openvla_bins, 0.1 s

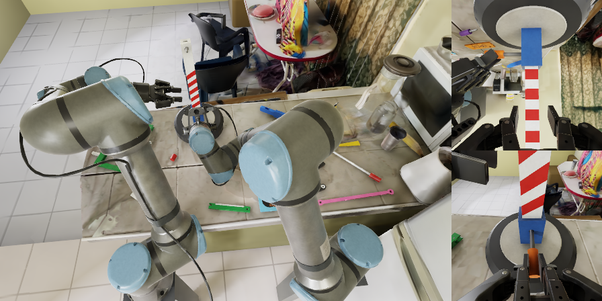R -108 -103 1082, -11 -27 96, 99 -15 7, 17. L -184 -220 1038, 96 0 29, -17 -81 56, 47. Camera 945, -3 -56 -83

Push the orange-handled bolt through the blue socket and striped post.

128 127 128 128 128 128 1 128 128 128 128 128 128 137
